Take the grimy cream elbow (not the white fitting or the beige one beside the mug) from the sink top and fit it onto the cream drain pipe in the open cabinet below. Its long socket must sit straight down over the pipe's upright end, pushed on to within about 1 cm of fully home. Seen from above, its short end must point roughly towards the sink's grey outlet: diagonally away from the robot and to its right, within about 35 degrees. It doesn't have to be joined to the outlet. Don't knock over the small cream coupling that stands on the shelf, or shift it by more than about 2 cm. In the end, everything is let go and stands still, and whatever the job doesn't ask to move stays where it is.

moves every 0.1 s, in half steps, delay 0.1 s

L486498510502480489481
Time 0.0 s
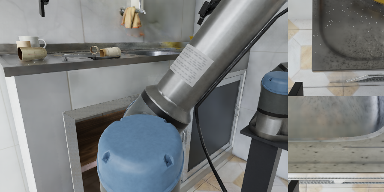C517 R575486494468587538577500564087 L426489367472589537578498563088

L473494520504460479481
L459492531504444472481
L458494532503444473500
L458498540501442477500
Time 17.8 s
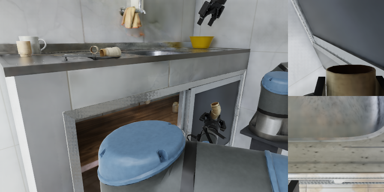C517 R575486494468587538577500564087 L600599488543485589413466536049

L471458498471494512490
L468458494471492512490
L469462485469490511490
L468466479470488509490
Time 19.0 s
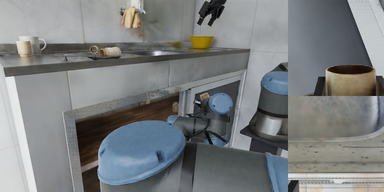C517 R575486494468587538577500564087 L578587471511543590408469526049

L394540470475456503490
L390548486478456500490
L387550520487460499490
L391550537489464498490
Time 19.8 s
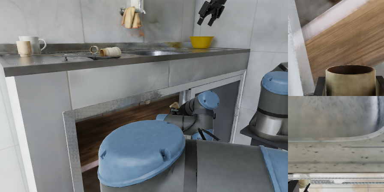C517 R575486494468587538577500564087 L541602477475557578404473489049

L429540599518498490490
L431538600519502489490
L431534600525510487490
L429536599526516486490
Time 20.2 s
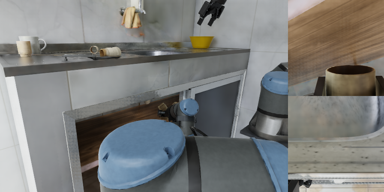C517 R575486494468587538577500564087 L528609495477549584403481485049

L422526588527524484490
L417524577524528482490
L412506563516532482490
L413496554512532481490
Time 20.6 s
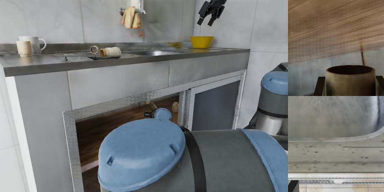C517 R575486494468587538577500564087 L514613511495537593400493498049

L413464551511532483490
L413448551509532482490
L425420550512526484490
L439402544517520485490
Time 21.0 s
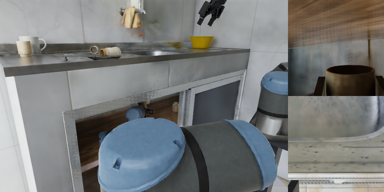C517 R575486494468587538577500564087 L498607521518530594402503518048

L467386543528512487490
L484380544533506490490
L515388550537502490490
L533398552538500489490
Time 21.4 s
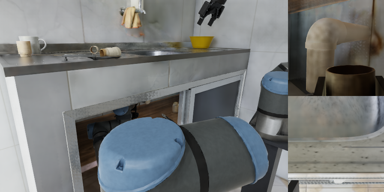C517 R575486494468587538577500564087 L492587529526512596404507526048

L531440534524500492490
L515474514511500498490
hold
hold
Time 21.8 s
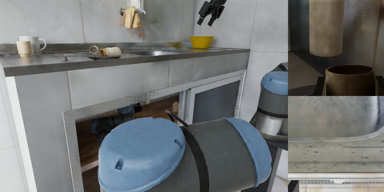C517 R575486494468587538577500564087 L496576534527497596404507527048

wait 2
L507500504499498497490
L512498510500494496490
L517496514502492494490
L517492514503492495490
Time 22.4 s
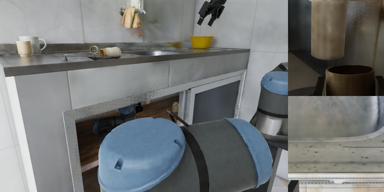C517 R575486494468587538577500564087 L498577535525497597403508525048

L512494510502496497490
L511496512505494496490
L510496514503492495490
L513496518504490493490
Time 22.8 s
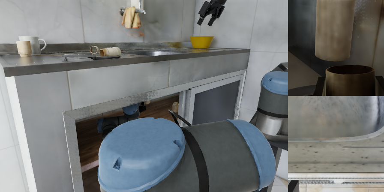C517 R575486494468587538577500564087 L500576537521495598403511521048

L510496514503494495490
L510498514503494495490
L512496515503492495490
L512496515503492495490
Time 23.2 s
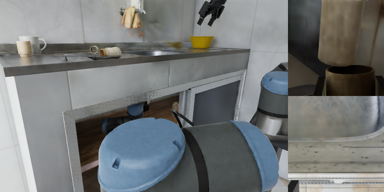C517 R575486494468587538577500564087 L502576540516492598402514517048

L512496515503492495490
L512498515502494497490
L512498515502494497490
L510498514
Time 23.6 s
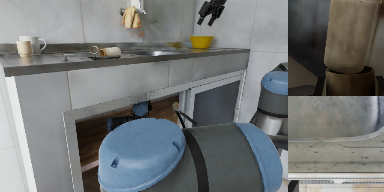C517 R575486494468587538577500564087 L504577542511490599402516512048

L508498510
L506498509
L504498505
L504498505
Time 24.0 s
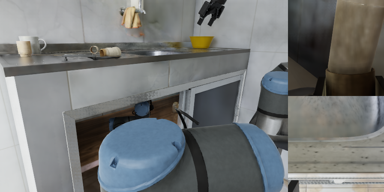C517 R575486494468587538577500564087 L505577544510490599402517511048

L503498502497500501490
L502500504
L503500502
L503508502497500501490
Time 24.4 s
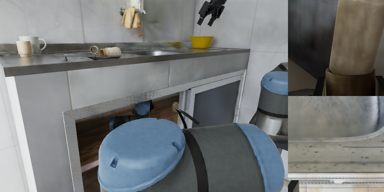C517 R575486494468587538577500564087 L506577545510491599402517511049

L503506502492500502490
L503508502488500504490
L503508499485502505490
L504510500482502505490
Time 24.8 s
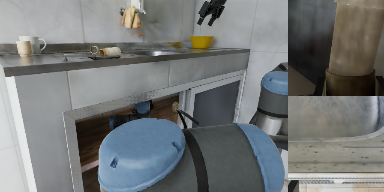C517 R575486494468587538577500564087 L506578545510496599402516510049

L504510500482502505490
L503510502484502506490
L506512502486502507490
L500500500500500500490
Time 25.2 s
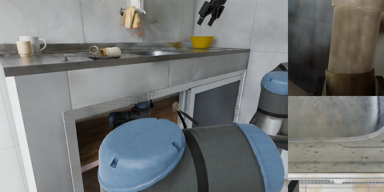C517 R575486494468587538577500564087 L506579545510506599401513510049

L500500500500500500490
hold
hold
hold
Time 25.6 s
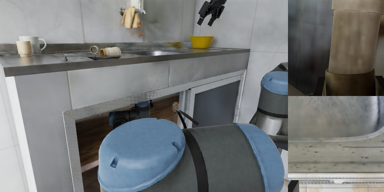C517 R575486494468587538577500564087 L506579545511508599401513510049

hold
L500498500500504500490
L503500499499506502490
L502502501495506504490
L502504501492502505490
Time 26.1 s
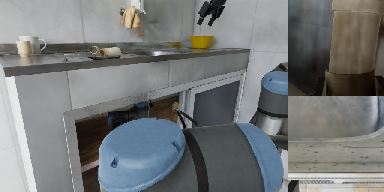C517 R575486494468587538577500564087 L506579545513508599401512512049

L502504501491500506490
L502506501494500506490
L503508499496500507490
L503508499497500508490
